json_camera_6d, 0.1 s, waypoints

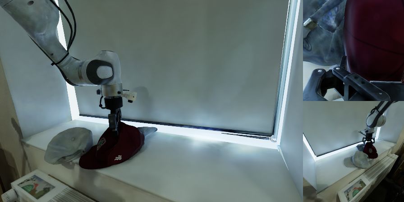R -154 140 676, 7 97 21, 5 21 -98, 88. Camera 362, -7 -97 -23
{"arm": {"position": [-0.154, 0.140, 0.676], "rotation": [0.996, -0.083, 0.029, 0.045, 0.208, -0.977], "gripper": 0.088}}

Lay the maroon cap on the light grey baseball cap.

{"arm": {"position": [-0.158, 0.139, 0.676], "rotation": [0.997, -0.071, 0.023, 0.039, 0.228, -0.973], "gripper": 0.048}}
